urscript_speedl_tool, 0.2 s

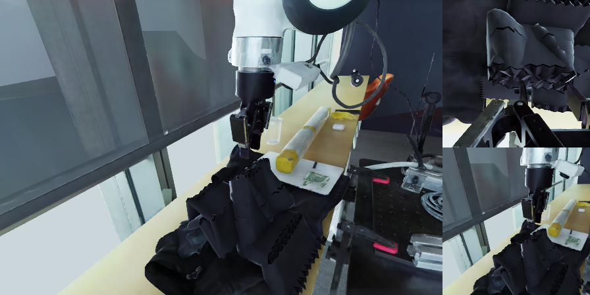R 47 202 427, -8 100 2, -54 -3 -84, 49. Camera 444, -4 41 91, 100 9 0

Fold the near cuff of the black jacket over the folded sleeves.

speedl(in_tool([-0.069, 0.123, -0.008, -0.01, -0.11, -0.02]), a=5)
rq_move(116)
